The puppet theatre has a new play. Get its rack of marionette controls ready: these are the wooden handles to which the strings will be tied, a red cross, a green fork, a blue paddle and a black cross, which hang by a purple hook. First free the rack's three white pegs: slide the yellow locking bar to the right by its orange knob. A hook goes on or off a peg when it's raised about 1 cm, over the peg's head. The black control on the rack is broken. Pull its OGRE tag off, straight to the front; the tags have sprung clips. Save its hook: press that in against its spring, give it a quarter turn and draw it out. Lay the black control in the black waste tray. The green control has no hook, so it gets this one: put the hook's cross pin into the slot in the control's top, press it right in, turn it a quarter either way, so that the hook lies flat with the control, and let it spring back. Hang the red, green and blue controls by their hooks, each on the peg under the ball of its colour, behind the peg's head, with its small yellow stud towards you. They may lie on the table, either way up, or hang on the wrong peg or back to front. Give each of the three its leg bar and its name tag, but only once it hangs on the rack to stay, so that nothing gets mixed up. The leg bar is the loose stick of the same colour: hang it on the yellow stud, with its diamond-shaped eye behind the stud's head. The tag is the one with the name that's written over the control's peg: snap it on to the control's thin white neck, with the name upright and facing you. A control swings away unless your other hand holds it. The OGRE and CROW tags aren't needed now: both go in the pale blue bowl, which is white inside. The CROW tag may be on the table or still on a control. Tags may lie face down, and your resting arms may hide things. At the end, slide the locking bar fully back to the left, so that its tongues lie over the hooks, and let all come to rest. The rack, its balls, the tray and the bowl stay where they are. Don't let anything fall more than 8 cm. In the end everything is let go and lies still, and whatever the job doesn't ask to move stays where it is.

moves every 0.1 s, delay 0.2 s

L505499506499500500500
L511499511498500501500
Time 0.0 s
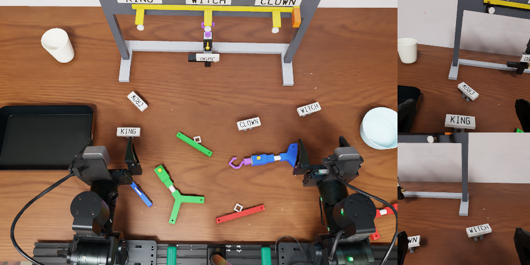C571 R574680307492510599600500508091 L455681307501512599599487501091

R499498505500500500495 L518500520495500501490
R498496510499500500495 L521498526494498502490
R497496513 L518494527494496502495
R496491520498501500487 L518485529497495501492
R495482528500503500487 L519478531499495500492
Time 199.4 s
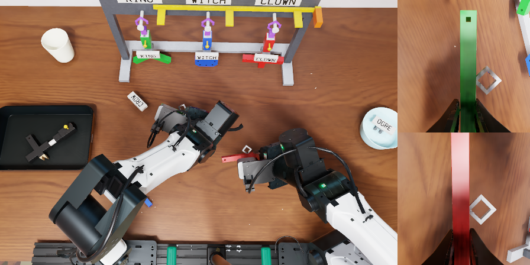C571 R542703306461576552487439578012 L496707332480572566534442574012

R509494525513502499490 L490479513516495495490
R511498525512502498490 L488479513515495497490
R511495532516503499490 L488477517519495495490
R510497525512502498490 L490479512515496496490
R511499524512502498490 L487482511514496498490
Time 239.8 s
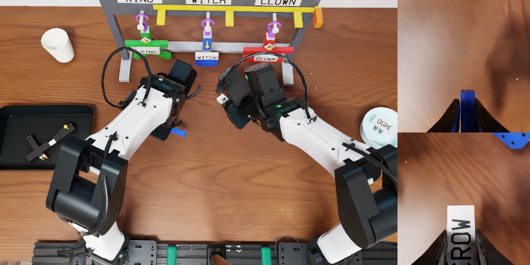C571 R526704340454577544570500571022 L479708328480597513538495592011

R541494485499497501490 L520505528495488492490
R528492489501497501490 L514507517496491494490
R526492489501496501490 L512508511496493495490
R530493487500495501490 L509508506496494496490
R539493486500496501490 L510508510496494496490
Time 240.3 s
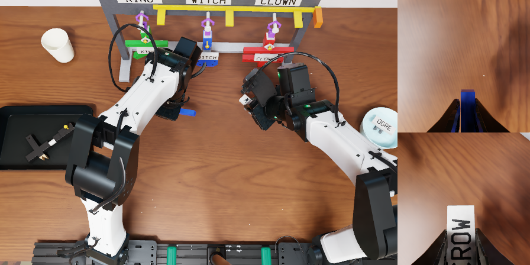C571 R539703338454578543569501572022 L484707337485599508527496596011

R526493489502496501490 L507509505496496497490
R523492488502495502490 L504509501497498498490
R528493486501495502490 L502509498497499499490
R537493485501496502490 L502509498497499499490
R524493488502496501490 L502509498497499499490
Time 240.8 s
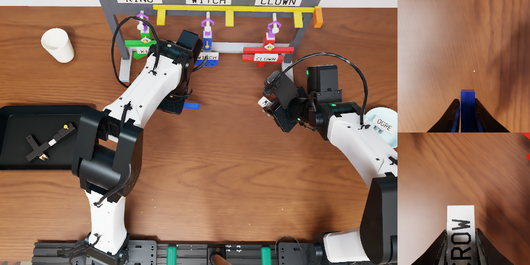C571 R554702336454578542569502573022 L486707340487599507523496597011

R522492489502495501490 L502509498497499499490
R527492488502495501490 L501507498
R537490490502496501490 L501505499
R524488495504495501490 L501502499
R523485499506494501490
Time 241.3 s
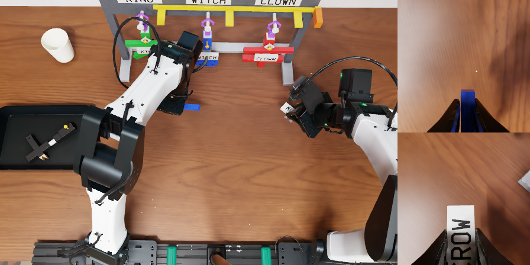C571 R569703331454580539569505572022 L486709339488599505522498598011

R528485499505495502490
R538487498504496502490
R525490500504496501490
R524490500505495501490
R529489498504495501490
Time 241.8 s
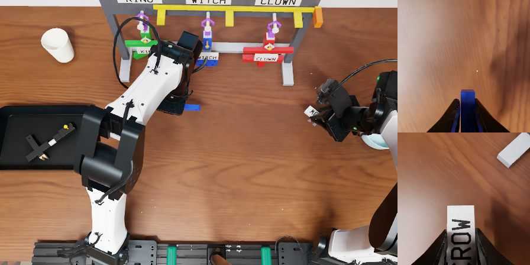C571 R583701329453579540568504573022 L486709339488599505521498598011

R539489498504496501490
R527490501505496500490
R526490500505495500490
R529490498504495501490
R539490498504496501490
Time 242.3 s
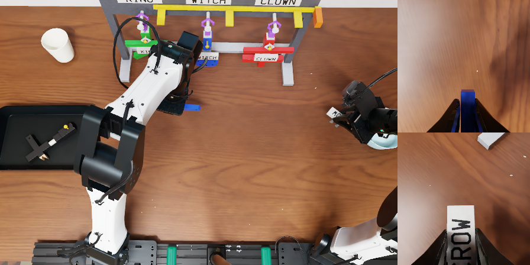C571 R595700328452578539566503575022 L486709339488599505521498598011

R527492500504496500490
R527491500505496500490
R530490498504496501490
R540491497504497500490
R529493499504498500490
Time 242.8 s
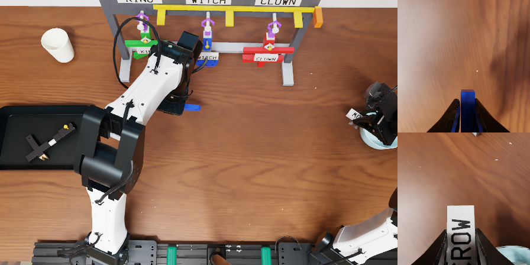C571 R609698326450578538565504576022 L486709339488599505521498598011

R528496499504497500490
R531499497503497501490
R531500497503498500490
R522513497503498500490
R513520499502498500490
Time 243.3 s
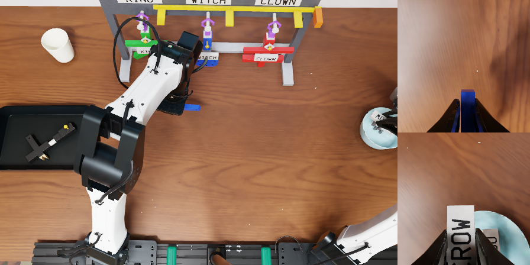C571 R624699325450577539564503577022 L486709339488599505521498598011

R507519500
R503520499
R500519498
R497520495499500503490
R495520494498500504490
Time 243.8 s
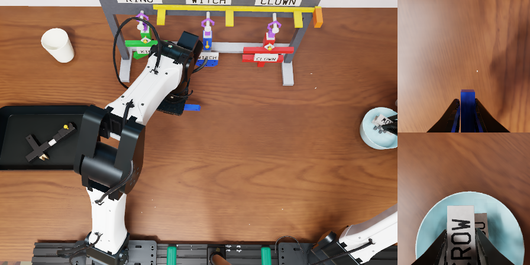C571 R628706326451577540563499578022 L486709339488599505521498598011

R495515494498500504490
R496512495498501503490
R496512495499501503490
R496513495498501503490
R495514494498501504490
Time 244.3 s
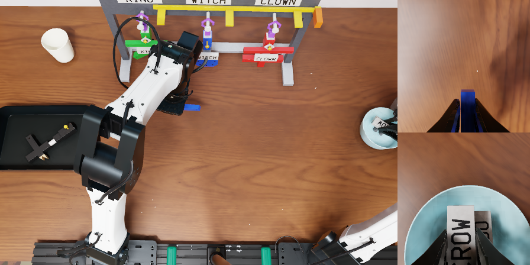C571 R628711326451577540562499578022 L486709339488599505521498598011

R495511494498501504490
R495510494498501504490
R496509495498501503490
R496509495498501503490
R496509494498501503490
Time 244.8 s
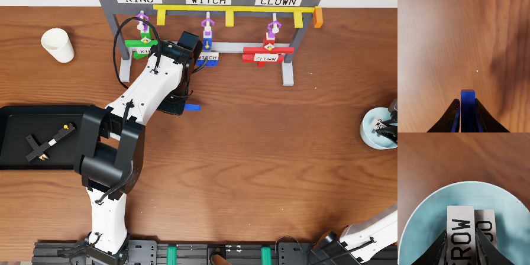C571 R627713326451577540562499578022 L486709339488599505521498598011

R495509494497501504490
R495509493497501504490
R495509493497501503490
R495509493497501503490
R496509494497500503490
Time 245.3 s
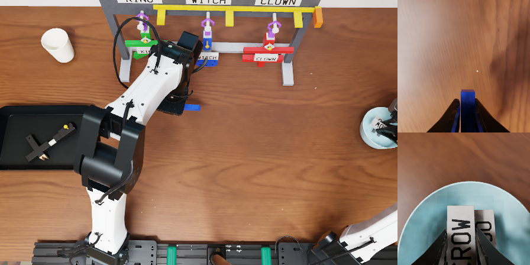C571 R627713326450576541563499578022 L486709339488599505521498598011

R496508494496500502490
R497508495496500501490
R497508495496500501490
R497507495497500501490
R498507495497500501490
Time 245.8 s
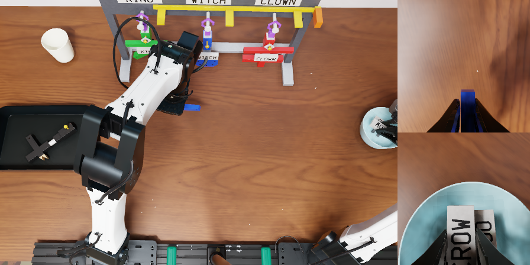C571 R627713325449575542563499577022 L486709339488599505521498598011

R498507495496499501490
R498507496496499500490
R499508496497499500490
R500507496497499500490
R499507496496499500490
R499507497496499500490
R500507496497500500490
R500508496496500500490
R499507496496500500490
R499507496496499500490
R499507496496500500490
R500507496496500500490
R500507496496500500490
R500507496497500500490
R500507496497499500490
R499507496496499500514
R499508497496499500509
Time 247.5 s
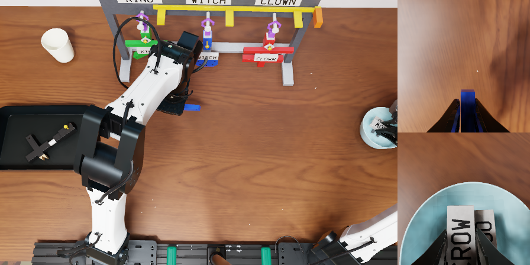C571 R627713325449575543563499577022 L486709339488599505521498598011

R499508497496500500506
R501508497497500499500
R500507496496500499500
R500507496496500500500
R500507496496500500500
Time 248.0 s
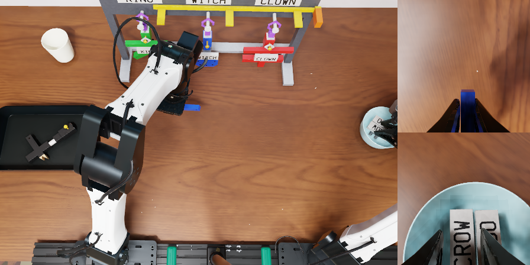C571 R627713325448574542563500577031 L486709339488599505521498598011

R500507496496500499500
R500507497497500499500
R500504496496500500500
R500500496496500500500
R501487497497500499500
R501473497497500499500
R500460501501499496500
R501446510507499492500
R502449514510499492500
R490451516515498488500
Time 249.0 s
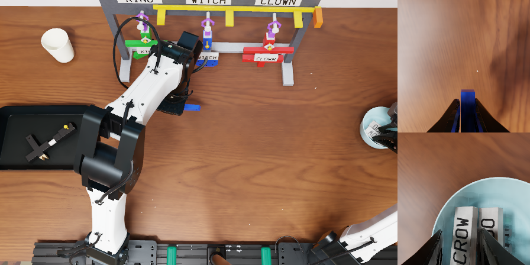C571 R624711320445576534562511578031 L486709339488599505521498598011

R477457515519497486500
R474463511516497489500
R468468509515497491500
R466475510517497490500
R463477507516497492500
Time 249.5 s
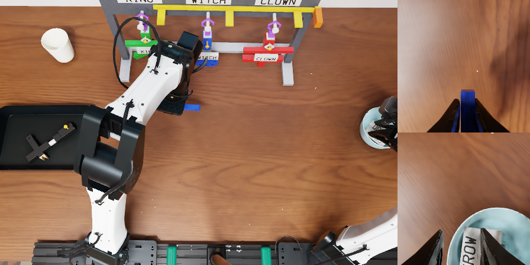C571 R617704322454579541558492581031 L486709339488599505521498598011

R460475507517497492500
R460476508518497491500
R461477507516497492500
R460478506516497492500
R460480506517497491500
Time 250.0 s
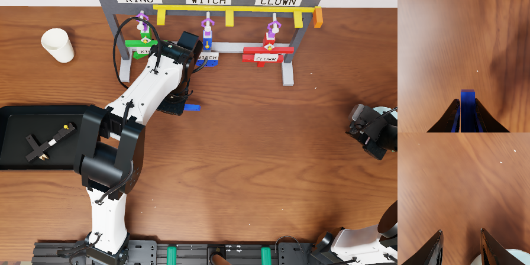C571 R600704322462577552549470582031 L486709339488599505521498598011

R462480504515497493500
R462480504515498493500
R461482505516498492500
R464482504514498493500
R464483504514498493500
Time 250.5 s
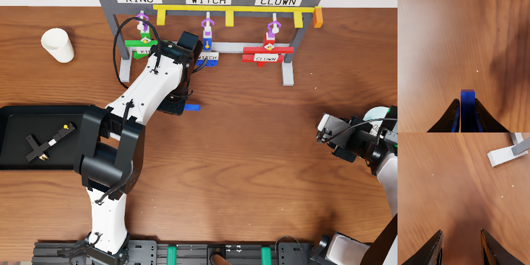C571 R584704323468571563537449577031 L486709339488599505521498598011

R464483506516498491500
R466483504515499492500
R467484504514500492504
R466483506516500492500
R469483506515500493500
